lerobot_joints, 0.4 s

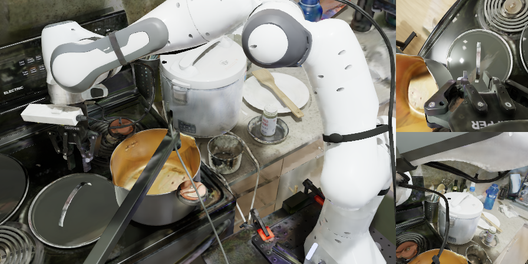R joints 16 33 29 -90 5 112 90, 450 475 133, -33 17 -93, 75 65 -15, 40. Camera -339 619 928, 62 -39 -68, -53 -84 -1
{"j1.pos": 16.2, "j2.pos": 32.7, "j3.pos": 28.9, "j4.pos": -90.5, "j5.pos": 5.0, "j6.pos": 111.8, "j7.pos": 89.8, "grip.pos": 46}

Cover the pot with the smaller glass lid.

{"j1.pos": 18.1, "j2.pos": 36.8, "j3.pos": 29.3, "j4.pos": -87.3, "j5.pos": 5.9, "j6.pos": 113.3, "j7.pos": 91.6, "grip.pos": 46}
